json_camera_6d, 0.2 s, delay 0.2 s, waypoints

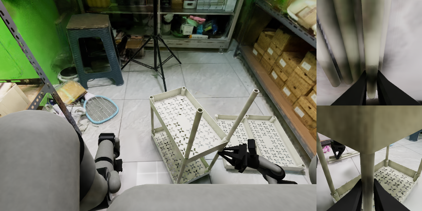R 262 193 654, -93 -21 30, 36 -67 65, 14. L -215 356 767, 4 85 52, 98 -14 14, 13. Base. Camera 827, 1 -70 -72
{"right": {"position": [0.262, 0.193, 0.654], "rotation": [-0.062, -0.716, -0.696, 0.362, -0.666, 0.653], "gripper": 0.014}, "left": {"position": [-0.215, 0.356, 0.767], "rotation": [-0.193, -0.508, 0.840, 0.980, -0.138, 0.142], "gripper": 0.013}, "base": [0.000, 0.000, 0.000]}

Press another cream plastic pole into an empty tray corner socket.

{"right": {"position": [0.262, 0.193, 0.654], "rotation": [-0.068, -0.715, -0.696, 0.359, -0.668, 0.652], "gripper": 0.000}, "left": {"position": [-0.214, 0.360, 0.767], "rotation": [-0.187, -0.500, 0.846, 0.982, -0.132, 0.139], "gripper": 0.000}, "base": [0.000, 0.000, 0.001]}
